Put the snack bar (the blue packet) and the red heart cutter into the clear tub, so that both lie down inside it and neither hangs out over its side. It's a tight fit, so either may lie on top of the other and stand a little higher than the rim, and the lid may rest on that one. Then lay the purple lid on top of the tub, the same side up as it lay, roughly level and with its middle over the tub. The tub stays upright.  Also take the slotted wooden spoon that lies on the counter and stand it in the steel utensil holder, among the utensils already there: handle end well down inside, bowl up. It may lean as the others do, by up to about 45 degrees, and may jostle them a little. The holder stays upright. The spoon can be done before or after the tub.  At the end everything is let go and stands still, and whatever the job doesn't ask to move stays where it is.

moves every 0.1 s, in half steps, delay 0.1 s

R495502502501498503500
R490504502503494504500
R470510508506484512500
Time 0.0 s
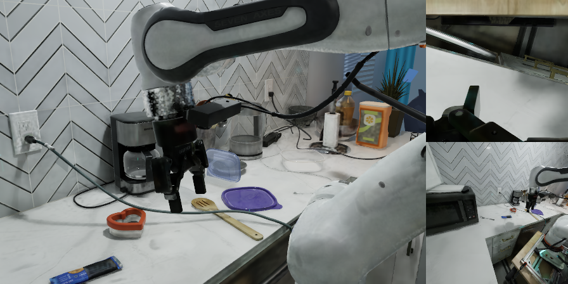C515 R484574400519598492457501410087e581504357

R451518510507472519500
R426528516509460527500
R412534518510450534500
R401540521510442538500
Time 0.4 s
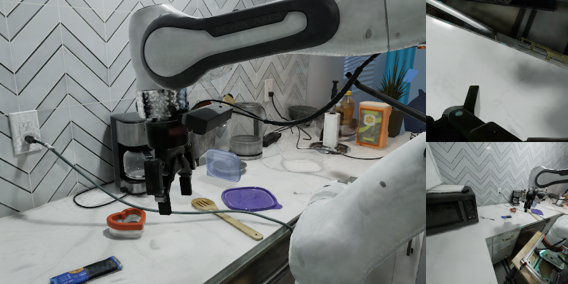C515 R474576402507600498472500404087e581503359

R398542524509438542500
R395542525505438545500
R392542526502436543500
R391544523497436543500
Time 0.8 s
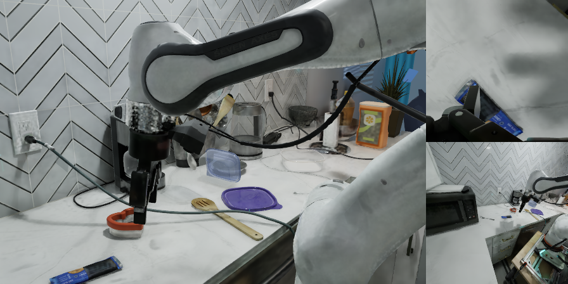C515 R458582405485599500502501400087e580501366

R388548522493436543500
R383556517488438543500
R381564516485440541500
R385576518485444537500
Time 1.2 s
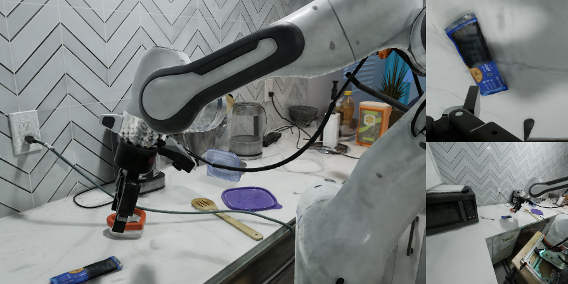C515 R442589408465593487534500406087e573497379

R389584520486450533500
R402580524490462526500
R415572526495470520500
R435552524501482512500
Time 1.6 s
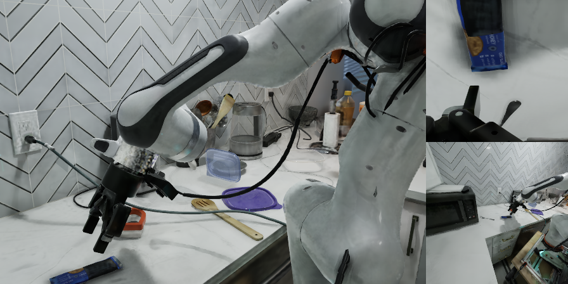C515 R430602408456585470554498416087e558494393

R452534521503488508500
R467514518504494506500
R476502513502496505500
R483494512
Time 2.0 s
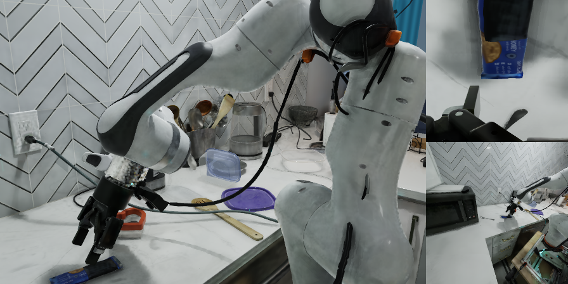C515 R426607410457584468558499418087e548493395

R487492509
R488492507
R488494506
R489494504
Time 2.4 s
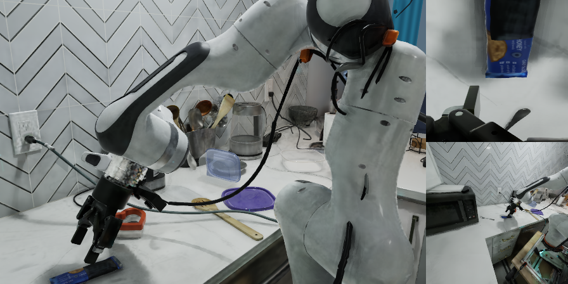C515 R425606410456584468558500419087e547493396

R494498504
R496500503
hold
hold
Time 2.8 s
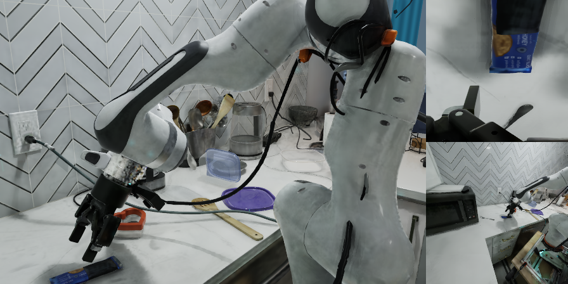C515 R424606411455583468558500419087e547493396

hold
hold
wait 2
R501504503500500500478
R504510506500502500478
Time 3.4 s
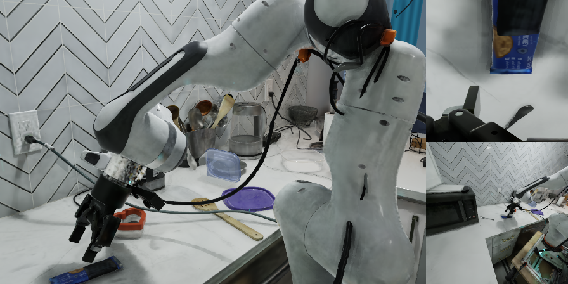C515 R424606411455583468558500419085e546493396

R508528515500502500481
R513544524502502501491
R513556524
R508562520
